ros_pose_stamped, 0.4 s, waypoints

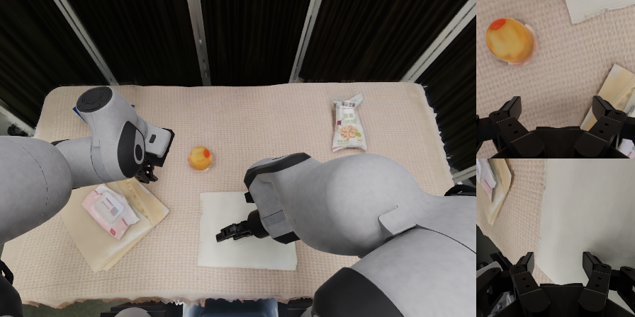R 252 -7 38, -19 71 -68, 14 -67 -73, 60. L 452 191 105, -3 -11 -99, -96 27 0, 85. Camera 162 -36 873, 37 0 -93, -1 -100 0
right_pose: {position: {x: 0.2519, y: -0.0065, z: 0.0385}, orientation: {x: -0.911, y: -0.102, z: 0.062, w: 0.395}}
right_gripper: {position: 0.0596}
left_pose: {position: {x: 0.4518, y: 0.1910, z: 0.1053}, orientation: {x: 0.601, y: -0.797, z: 0.036, w: 0.045}}
left_gripper: {position: 0.0846}

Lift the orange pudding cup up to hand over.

right_pose: {position: {x: 0.2640, y: -0.0166, z: 0.0329}, orientation: {x: -0.915, y: -0.105, z: 0.044, w: 0.386}}
right_gripper: {position: 0.0598}
left_pose: {position: {x: 0.5008, y: 0.0899, z: 0.0960}, orientation: {x: 0.706, y: -0.708, z: 0.000, w: 0.002}}
